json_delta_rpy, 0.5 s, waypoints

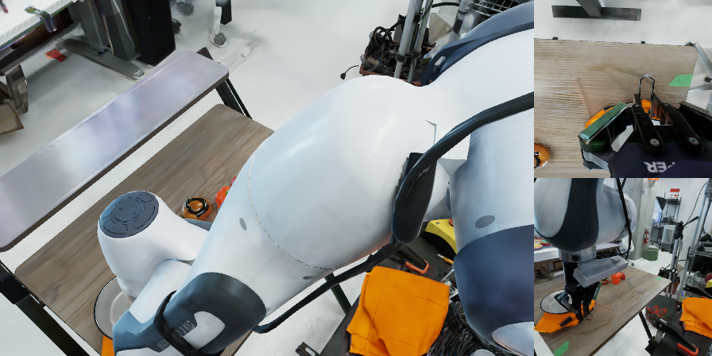R 541 246 57, -1 0 -100, -10 100 0, 22. Camera 233 384 830, 40 -50 -77, -78 -63 0

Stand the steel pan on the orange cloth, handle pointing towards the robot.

{"arm": {"position": {"x": 3.2, "y": 3.1, "z": -14.6}, "rotation": {"roll": -0.4, "pitch": -0.4, "yaw": -1.7}, "grip": 0.00}}
